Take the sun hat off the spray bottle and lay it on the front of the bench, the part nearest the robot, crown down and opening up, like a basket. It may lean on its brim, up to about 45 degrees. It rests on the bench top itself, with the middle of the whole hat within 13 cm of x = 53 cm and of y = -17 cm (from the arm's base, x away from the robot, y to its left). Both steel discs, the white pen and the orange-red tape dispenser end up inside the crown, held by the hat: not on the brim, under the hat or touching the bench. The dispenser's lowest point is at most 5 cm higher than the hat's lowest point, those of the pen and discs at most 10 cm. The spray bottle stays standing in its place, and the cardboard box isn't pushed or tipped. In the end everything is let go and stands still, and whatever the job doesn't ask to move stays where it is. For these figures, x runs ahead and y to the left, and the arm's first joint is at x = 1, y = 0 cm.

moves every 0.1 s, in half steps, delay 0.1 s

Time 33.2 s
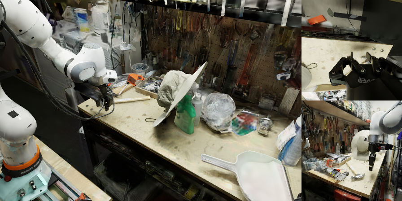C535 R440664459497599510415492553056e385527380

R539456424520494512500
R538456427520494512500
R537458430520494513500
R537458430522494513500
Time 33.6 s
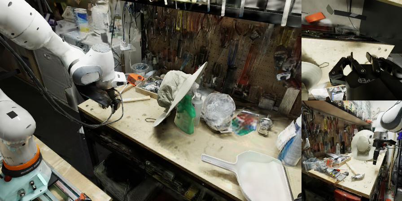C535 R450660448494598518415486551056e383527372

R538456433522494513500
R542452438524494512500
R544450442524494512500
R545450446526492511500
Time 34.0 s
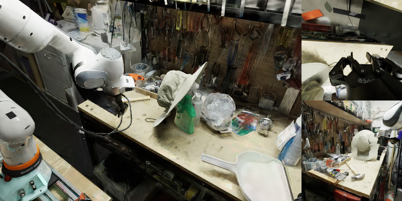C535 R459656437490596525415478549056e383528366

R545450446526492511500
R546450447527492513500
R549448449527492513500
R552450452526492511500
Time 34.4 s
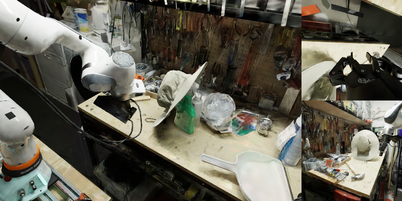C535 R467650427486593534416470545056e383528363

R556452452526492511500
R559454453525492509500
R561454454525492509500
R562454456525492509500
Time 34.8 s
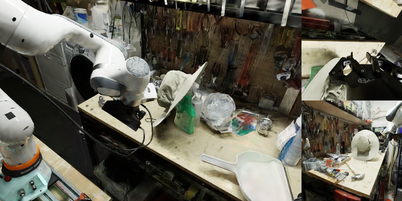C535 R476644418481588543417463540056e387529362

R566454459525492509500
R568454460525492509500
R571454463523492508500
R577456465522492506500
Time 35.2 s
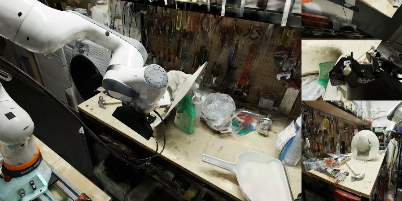C535 R485638409477583551418455536056e394529367

R580456468522490506500
R583456470522490506500
R586458473521490505500
R590460473521490505500
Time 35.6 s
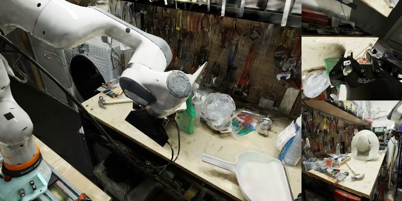C535 R495632402474578557419450531056e405531377

R593462480521490505500
R593464485520492503500
R574474497518492502500
R567478506515492500500
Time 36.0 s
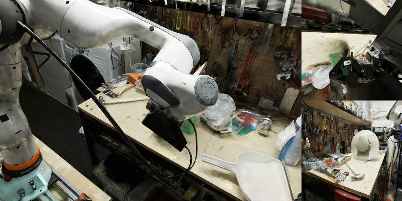C535 R507627396471574561421446528056e419537386

R559476513517492500500
R556472517517492500500
R552472516519492499500
R538476515516494498500
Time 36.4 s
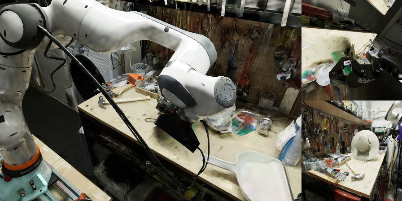C535 R514626395469572562421444526056e427543389

R531478520516494498500
R527478524516494498500
R526476526519496499500
R526476526519496499500
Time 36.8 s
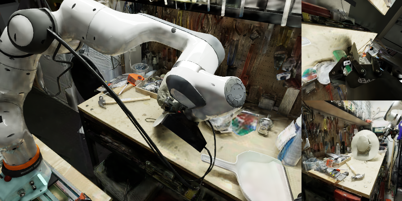C535 R518625395468572562421444524056e432547389

R526476526517498500500
R526476526517498500500
R521476526517498500500
R514478525515498500500
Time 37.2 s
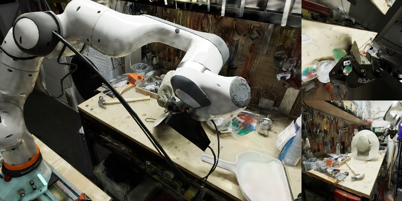C535 R521625397468571563421444523056e434549389

R510478520514498499500
R508478520514500499500
R505476519515500500500
R505476519515500500500
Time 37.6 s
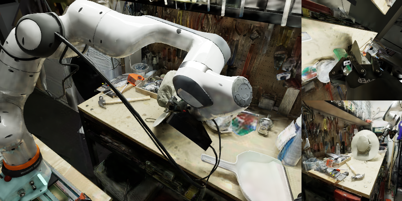C535 R522625397467571563421443522056e435549389

R506480515513500499500
R504486509508500499500
R502494506
R500498504
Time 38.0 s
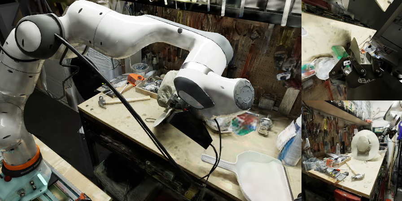C535 R522622399468567567421442519056e435550387

hold
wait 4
R502502521
R505502545
R507502566499500498500
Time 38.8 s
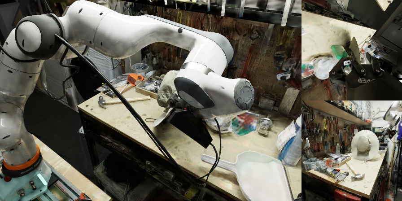C535 R522622400467566567421442518056e436550388

R508502574
R510504558496502495500
R509502535496504495460
R508500514498504494460
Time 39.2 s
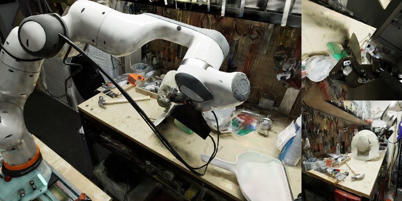C535 R523622410465566567420442516054e435550390

R506498504498506494460
R505498502499506496460
R505498502499506496469
R503498503499506496479
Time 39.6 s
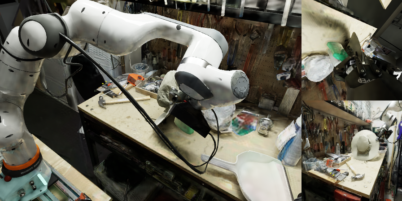C535 R523623411466567566420442517017e435550391

R501500504499504496488
R496500506499502498492
R488490509500502500492
R480480510500500500492
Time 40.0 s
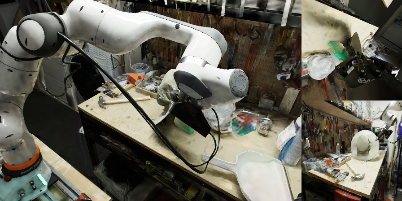C535 R524622411468567567420444519008e434549390

R472466515
R464454517
R467464509
R475476501
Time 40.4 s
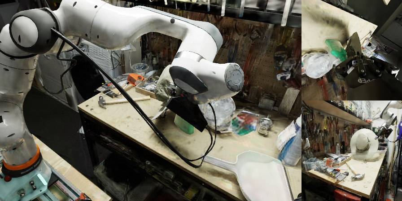C535 R521618414469566568420443519008e430546390

R484492493
R489504489
R493508488
R493508488
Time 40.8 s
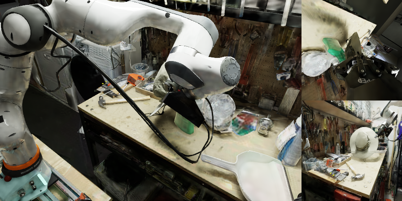C535 R520615415469566568420443519008e427543389

R496504491
R500502494
R500500496
R501498497
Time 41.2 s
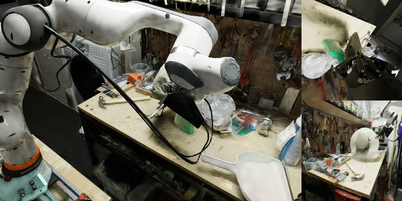C535 R519616414468567567420443519008e427543390

R501498497
R501498497
hold
hold
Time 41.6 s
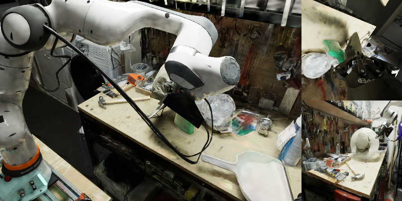C535 R519616414468567567420443519008e427543390

hold
hold
hold
R482482509492502490492
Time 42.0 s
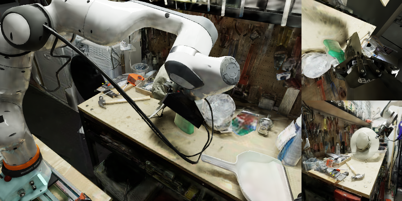C535 R519616414468567567420444519008e426543390

R465464520482502481492
R441446530477504475492
R421432540476508473492
R403432538480510471492
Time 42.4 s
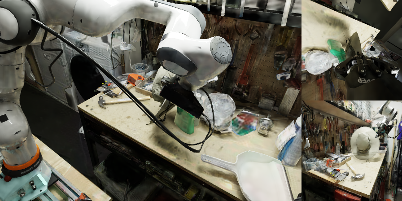C535 R517613415475579557414455524008e418538388

R392440536482510471492
R382456534484510470492
R377468536484510470492
R377482536481510469492
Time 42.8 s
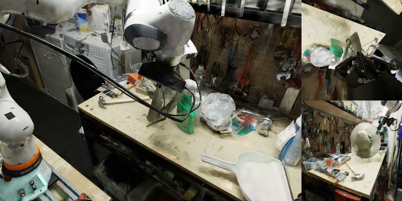C535 R507604419491589544409475532008e395529372

R378494533479510468492
R384508527476512466492
R390520520474512467492
R397532517473514465492
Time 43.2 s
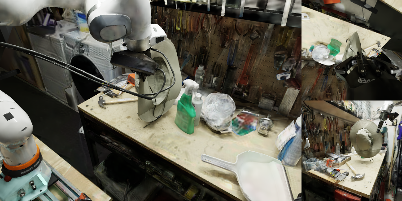C535 R491602425507595532407495535008e376530358

R403540515472514466492
R410548512472514466492
R415552512470514467492
R423556511470516467492
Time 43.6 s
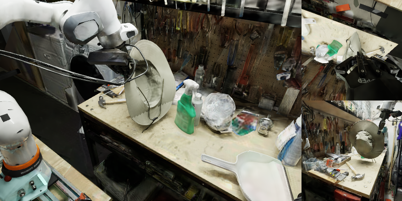C535 R477606430524596517408517536008e361533354

R429560511470516467492
R437564510469516465492
R444568511469514465492
R451570511470514467492
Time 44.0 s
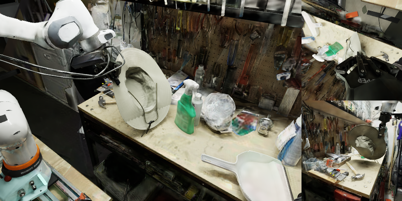C535 R465614435541591500414538534008e350536356

R458572512470514467492
R465574514470514467492
R471578518470514469492
R479582519471514471492
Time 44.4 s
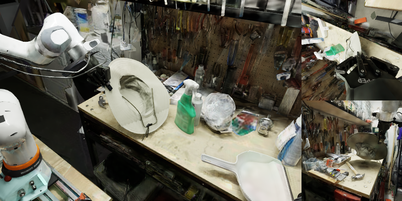C535 R456624439556581484424558528008e345537362

R487580520474514474492
R495568515480512482492
R500558511483512485492
R506546510487512488492
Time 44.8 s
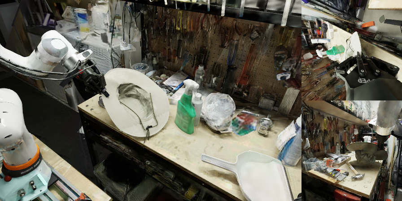C535 R452635441566570473433572521008e344536373

R506540509489512489492
R505534507490512491492
R506524504493512492492
R507520502493512494492
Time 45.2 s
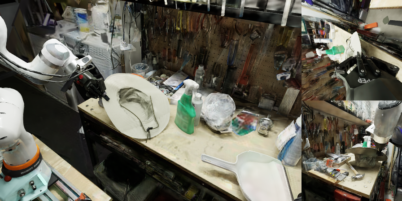C535 R451641443570564469438576517008e348534381

R506518500493512494492e544486536
R507516497493512494492e546486534
R506518498493510494492
R506520498495510493492
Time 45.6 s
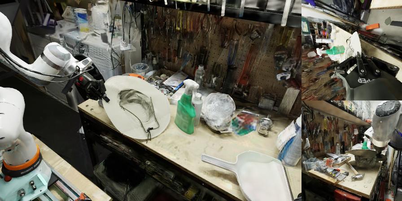C535 R451643444571561466440578515008e351533384

R507516497496510495540
R507510495499510496540
R507506495499510498540
R507504495499510498539
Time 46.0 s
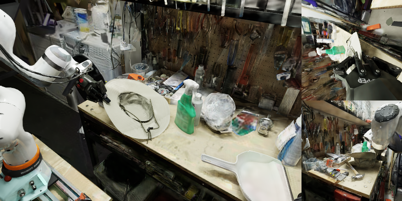C535 R451645444572560465441580514025e353532386

R507504495499510498530
R506504493499510498521
R505506496500508500512
R502504499
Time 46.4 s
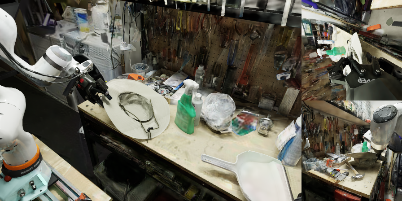C535 R452645443572559463443580516059e354532387

hold
hold
hold
hold
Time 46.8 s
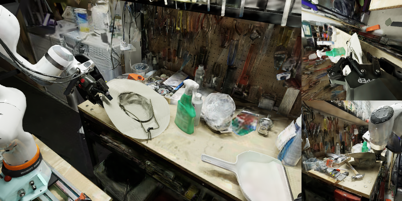C535 R452646443571559462442580517060e356532388

R490490497
R480484497
R458468497
R436452495
R419452506508504510500
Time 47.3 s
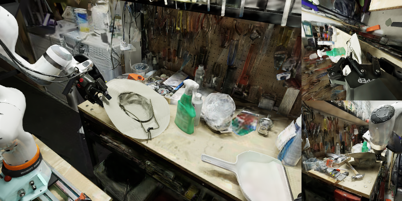C535 R450644444571559461443580517060e355532387

R412458517514506520500
R414476534521508531500
R420492547525508535500
R428512556526508539479
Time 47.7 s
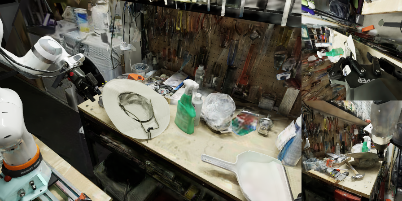C535 R437640448565566463438575525060e350533380

R432524561525510542479
R438540567526510544483
R442552577529510547493
R445562580530508548500
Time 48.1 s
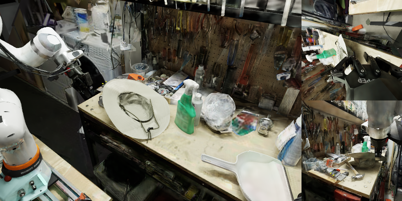C535 R429642456552579468430561537039e353532379

R446566581532508550500
R445568580532508550500
R445566580532508550500
R448564574531508546500
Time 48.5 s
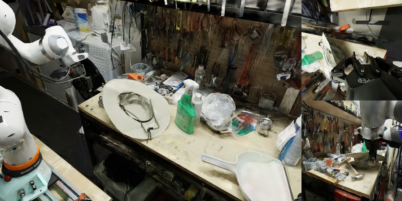C535 R422651466533592478422539549039e363529384

R454556568529508540500
R460548557524506534500
R467540547522504528500
R473534541520502524500
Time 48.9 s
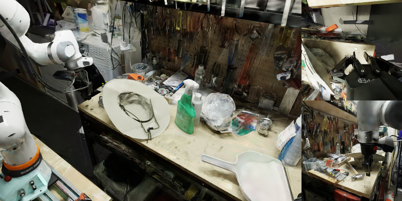C535 R416660474515598487420520557039e372528389

R479526534516502519500
R483522528515500516500
R484518524514500514500
R485514523514500514500
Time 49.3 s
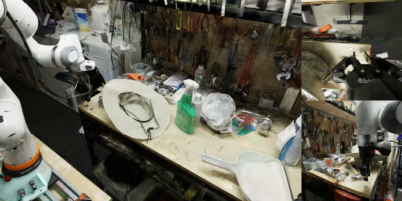C535 R413664477507599492420510559039e378528392

R488514520513500512500
R491508516512500508500
R494510513512498508500
R496510512511498506500
